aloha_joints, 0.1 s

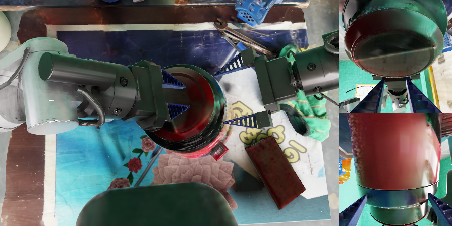R joints -41 -85 43 -88 -151 75 -9, 321 -206 237, -7 83 -55, -100 -8 1, 103. L joints -64 34 -28 -119 80 81 -87, 312 -109 310, 5 -71 -70, 100 7 -1, 39. Camera 148 -13 977, 20 -10 -98, -10 -99 8
[-1.121, 0.589, -0.485, -2.070, 1.391, 1.414, -1.521, 0.37, -0.712, -1.488, 0.744, -1.537, -2.636, 1.315, -0.152, 1.00]

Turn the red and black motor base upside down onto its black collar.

[-1.094, 0.618, -0.465, -2.097, 1.410, 1.416, -1.511, 0.38, -0.726, -1.502, 0.746, -1.609, -2.620, 1.265, -0.113, 1.00]
